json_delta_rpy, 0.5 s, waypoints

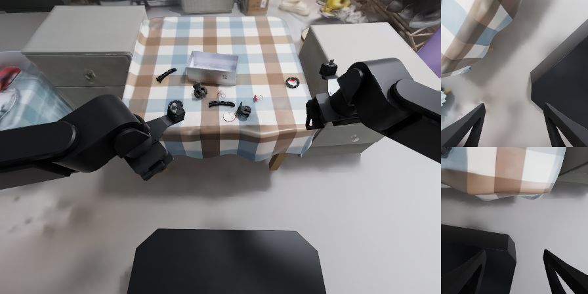R 513 -228 148, 17 1 -99, 18 -98 2, 68. L 413 179 149, 18 0 -98, -72 -68 -13, 69. Base. Camera 216 24 545, 49 0 -87, 1 -100 0

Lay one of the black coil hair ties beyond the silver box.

{"right": {"position": {"x": 0.1, "y": 0.2, "z": 0.1}, "rotation": {"roll": 0.0, "pitch": -0.1, "yaw": 0.0}, "grip": 0.70}, "left": {"position": {"x": 0.1, "y": 0.0, "z": 0.1}, "grip": 0.71}, "base": {"forward": 24.9, "left": 0.8, "turn_left": 0.0}}
